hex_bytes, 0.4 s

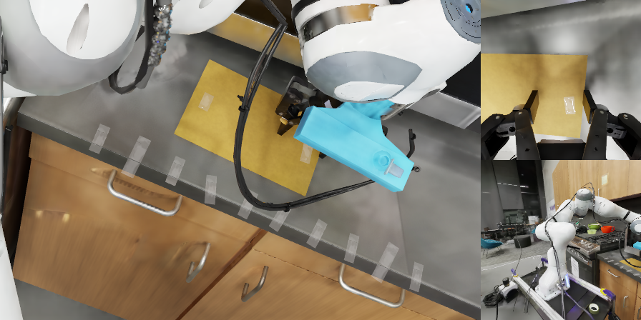R 353 845 467, -9 99 7, 93 11 -34, 60. Camera 1008, 27 86 43, 95 -30 0

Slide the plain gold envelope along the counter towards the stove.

7DD67C8327F9808803521
